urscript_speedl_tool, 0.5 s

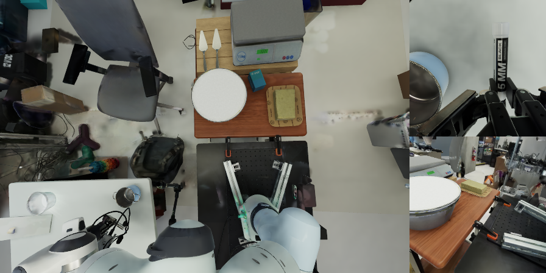R -493 711 -344, 1 100 -5, -47 -4 -88, 16. Camera 844, -8 99 8, 100 8 0

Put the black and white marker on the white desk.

speedl(in_tool([0.001, 0.022, 0.051, 0.00, 0.01, -0.02]), a=5)
rq_move(255)
